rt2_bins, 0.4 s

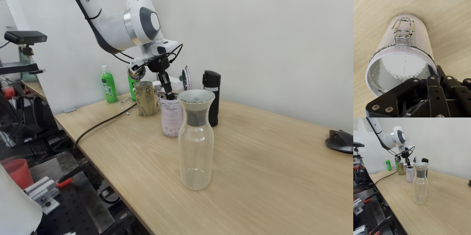R 555 133 139, 19 -12 -97, 53 85 0, 5. Camera 122 -401 396, 58 67 -46, 74 -67 -6

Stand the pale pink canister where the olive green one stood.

0 128 128 128 128 129 128 255
